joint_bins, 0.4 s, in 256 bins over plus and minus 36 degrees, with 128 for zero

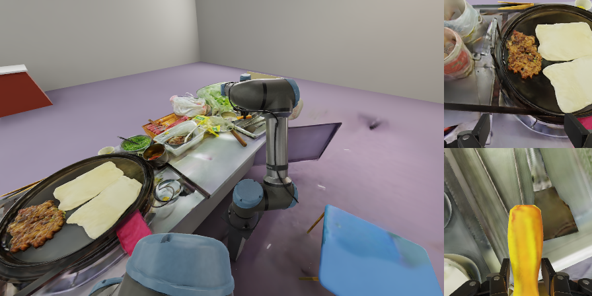R joints -134 -124 -71 -72 86 75, 418 -917 162, -3 -9 -100, -88 48 -2, 41. L joints -47 -54 -109 -85 72 41, 377 360 430, 50 -1 -87, -2 -100 -1, 88. Camera -120 0 728, 49 -58 -66, -77 -64 0

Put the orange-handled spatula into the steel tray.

100 101 164 127 129 59 4 128 128 128 128 128 128 255
